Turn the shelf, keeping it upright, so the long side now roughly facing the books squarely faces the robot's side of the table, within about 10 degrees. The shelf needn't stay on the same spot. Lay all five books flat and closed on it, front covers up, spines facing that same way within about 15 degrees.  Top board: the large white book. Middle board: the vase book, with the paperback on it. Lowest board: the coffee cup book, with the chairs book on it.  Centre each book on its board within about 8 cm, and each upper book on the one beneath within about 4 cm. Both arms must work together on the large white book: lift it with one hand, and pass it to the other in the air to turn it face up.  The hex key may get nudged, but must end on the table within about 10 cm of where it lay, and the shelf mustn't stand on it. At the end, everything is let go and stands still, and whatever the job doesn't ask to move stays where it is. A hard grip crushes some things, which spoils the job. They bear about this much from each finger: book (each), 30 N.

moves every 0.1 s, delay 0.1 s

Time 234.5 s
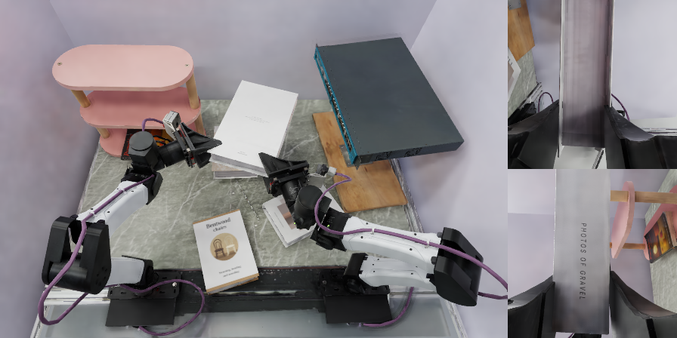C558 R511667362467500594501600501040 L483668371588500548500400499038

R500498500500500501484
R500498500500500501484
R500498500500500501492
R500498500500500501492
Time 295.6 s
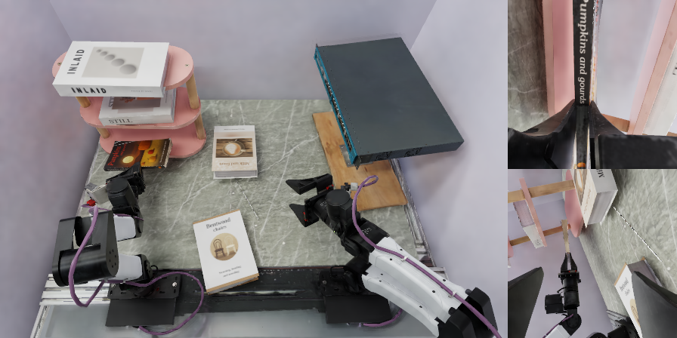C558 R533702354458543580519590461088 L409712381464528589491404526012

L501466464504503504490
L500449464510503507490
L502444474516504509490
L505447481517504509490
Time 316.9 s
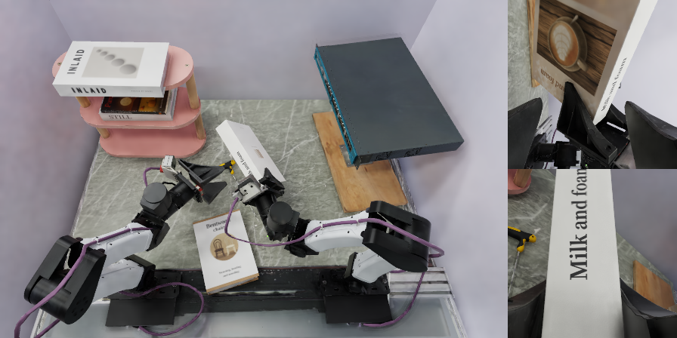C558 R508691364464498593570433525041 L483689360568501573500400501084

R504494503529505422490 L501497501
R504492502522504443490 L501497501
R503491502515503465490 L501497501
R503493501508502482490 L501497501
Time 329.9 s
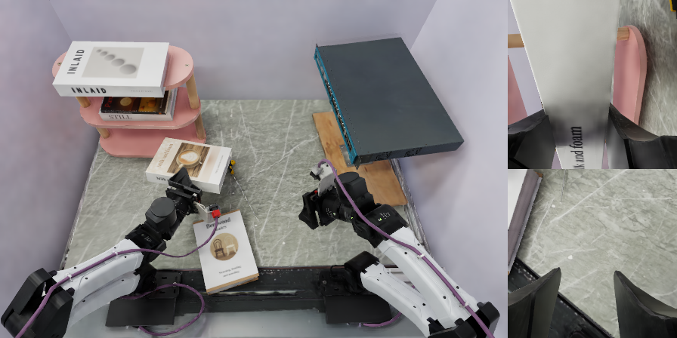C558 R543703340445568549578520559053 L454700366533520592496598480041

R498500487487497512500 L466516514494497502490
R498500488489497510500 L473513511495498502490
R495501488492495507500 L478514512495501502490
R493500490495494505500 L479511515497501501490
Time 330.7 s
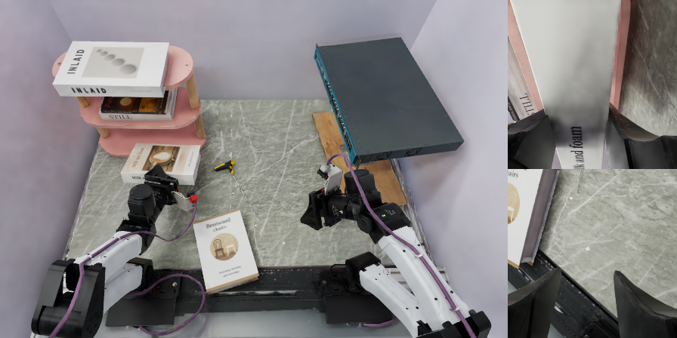C558 R543703337438567541576536554053 L431710375517532593497595468041

R498500498 L483491527505502499490
L478489533506500500490
L480484537508500500490
L480485543508500500490
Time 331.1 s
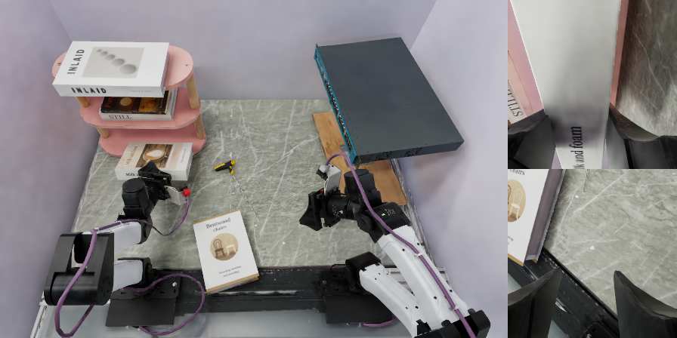C558 R542703336436567539574538556052 L424714381514534593498594466041

L480486545507500500490
L482487547506500500490
L483488547505500500490
L484490547504500499490
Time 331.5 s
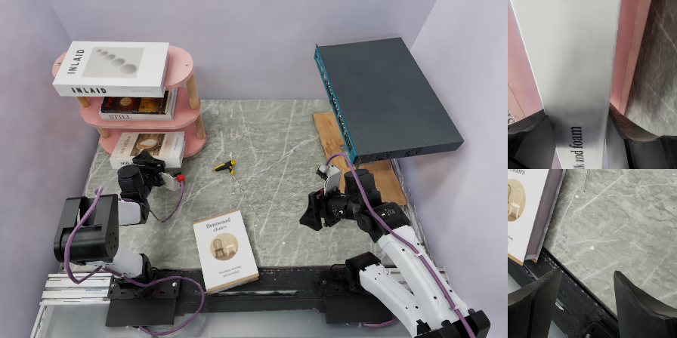C558 R542703336436566539573538556052 L416715393510532594499595468041

L485494547503500499490
L490501534503501499490
L496507521502502499490
L500512510502503499490
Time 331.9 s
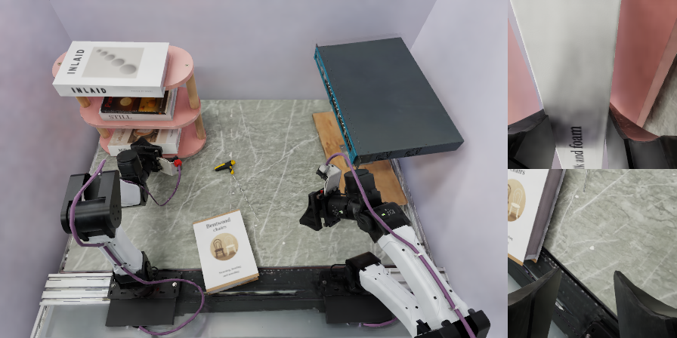C558 R542703336436567539573538556052 L412716405508531595500595469041

L500511508503503499490
L500510505503502499538
L500512501502502499538
L500514498501502499530
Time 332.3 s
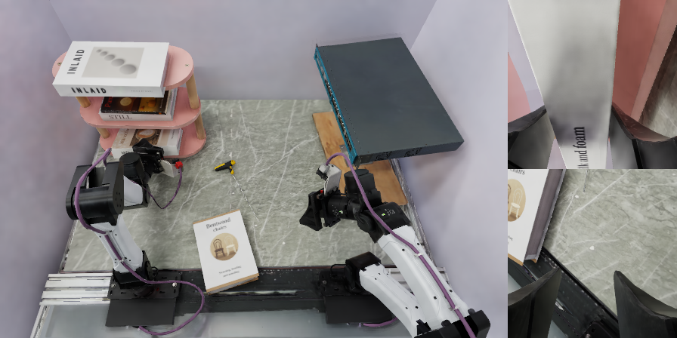C558 R542703336436566539573538556052 L412721407508530595500595470062

L500516495
L500519493
L500519493
L501512495
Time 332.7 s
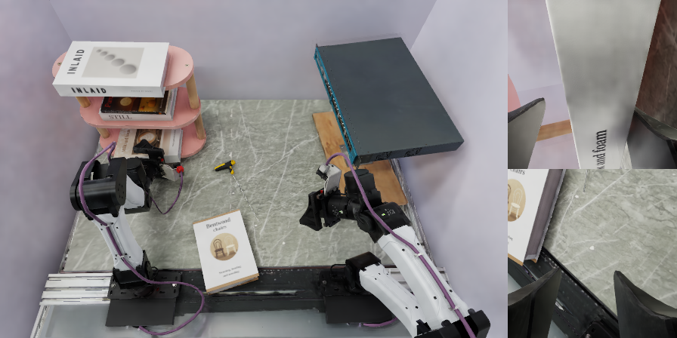C558 R542703336436567539574538556052 L412726405508530595500595470078

L501505498
L502496491503503499500
L503493482504504499500
L503496474502504499500
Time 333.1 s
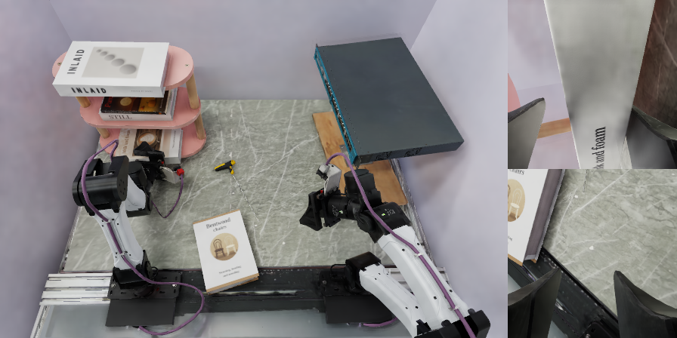C558 R543703336436567539574538556052 L412727404508527596499596473078

L502494475502503499500
L502490482503503500500
L501489487503503500500
L500491490502502500500
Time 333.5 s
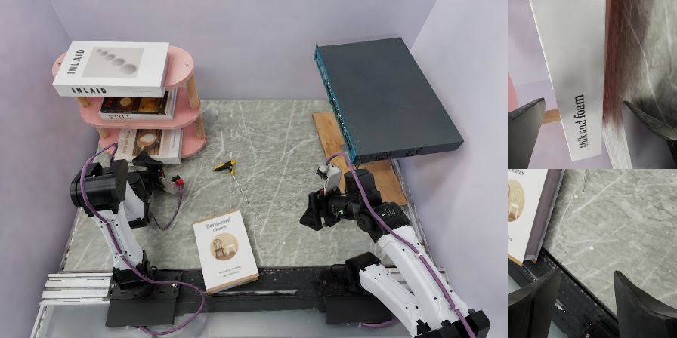C558 R543703336436567539574538556052 L412729396509528596499596472078

L500495491
L501496491500502499500
L500497492499502499500
L500498492
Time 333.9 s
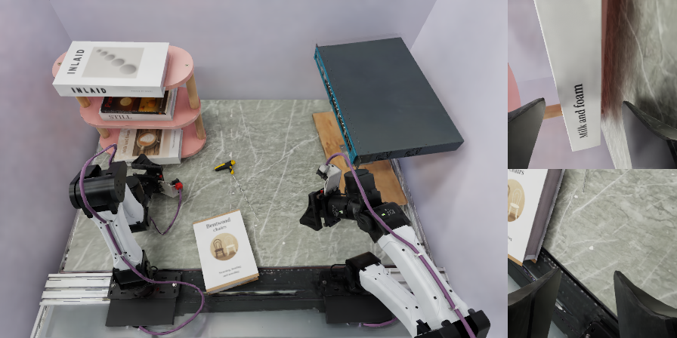C558 R543703336436567539574538556052 L412729393509528596499596472078

L500498492499501499500
L501499493
L501498496
L500496499
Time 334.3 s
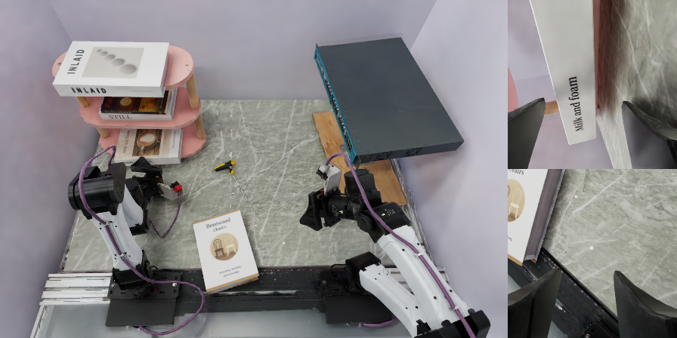C558 R543703336436567539574538556052 L412729390508529595499596471078

L500495500
L500495500
L500496500
L501497499
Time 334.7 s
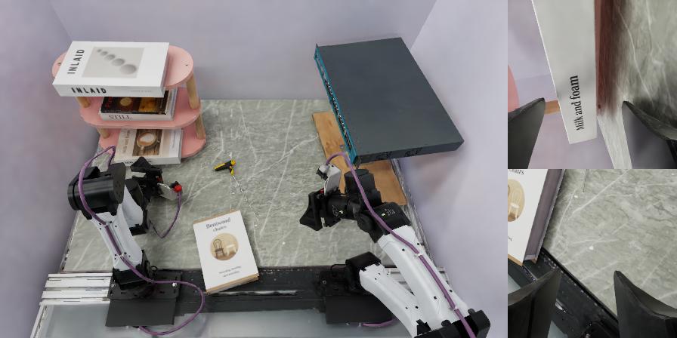C558 R543703336436567539574538556052 L411728390508528596499596472078

L502501499
L502505498497502498500
L502506498497501499500
L501505498
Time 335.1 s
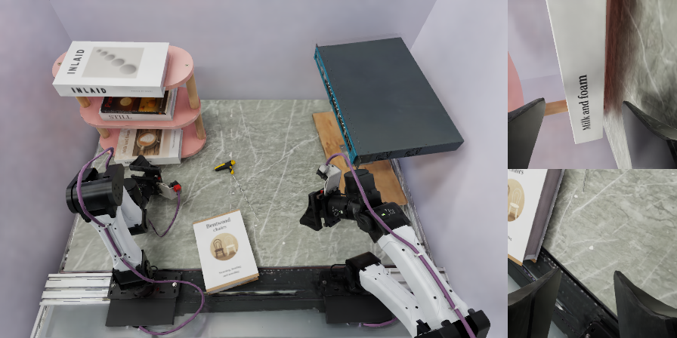C558 R543703336436567539574538556052 L412727390510528596499596472078

L501503499
hold
hold
hold
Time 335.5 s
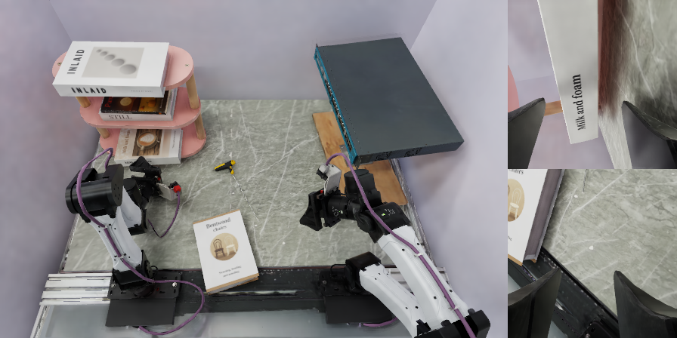C558 R543703336436567539574538556052 L412728390510529595500596470078

hold
L500498499501500500492
L500496497502500500492
L500497496502500500484
L500495496502501500484
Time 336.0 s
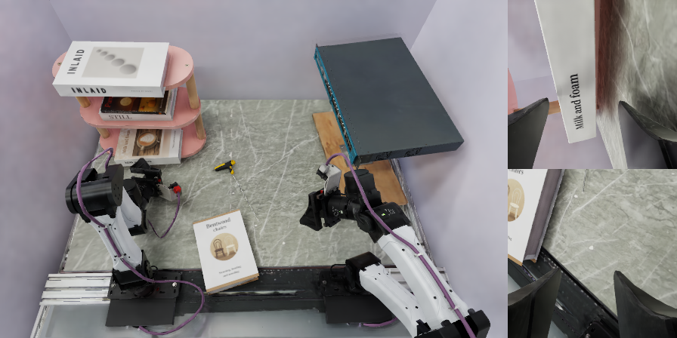C558 R543703336436567539574538556052 L412729389510530595500595469070

L500494500503501501484
L499495502503502501484
L494497509502501502484
L490500515501501503484
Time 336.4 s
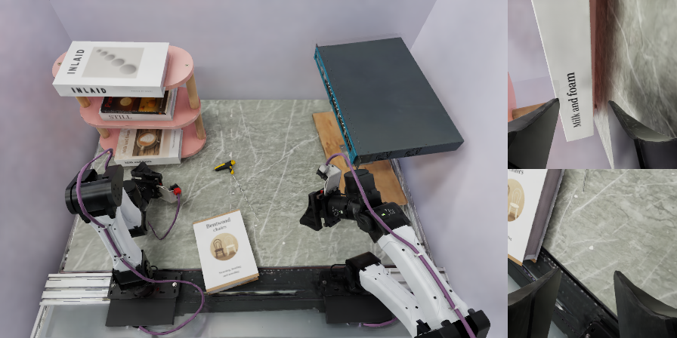C558 R543703336436567539574538556052 L412729388511531595500595469046

L490501522501499502484
L492505525499499501484
L496511525497499500484
L496514524496499500484
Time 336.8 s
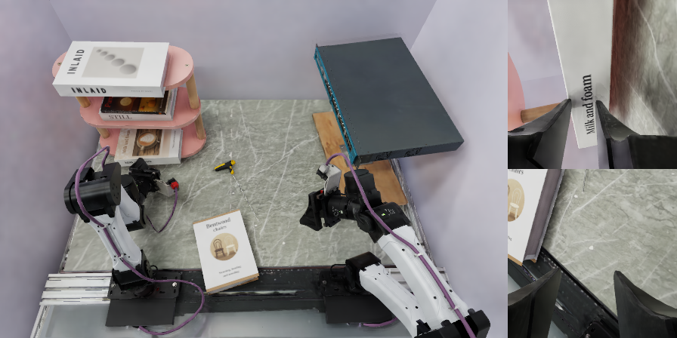C558 R543703336436567539574538556052 L409726394510527596497596473024

L497516524495499500489
L499518523494499499494
L501516524495499499500
L502511525497500499500
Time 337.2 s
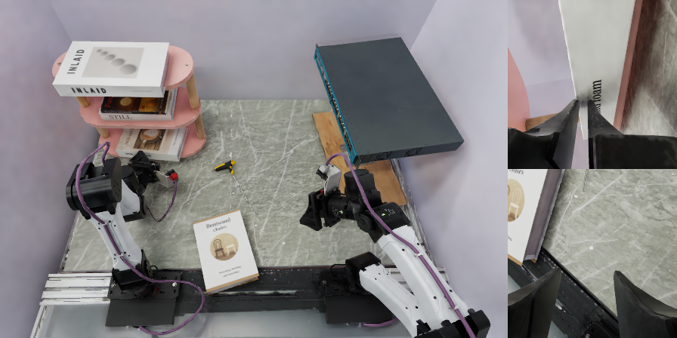C558 R543703336436567539574538556052 L408725402510525596496597476010

L502511518497500499500
L501510503497499499500
L500510492497499498500
L500508486497499499500
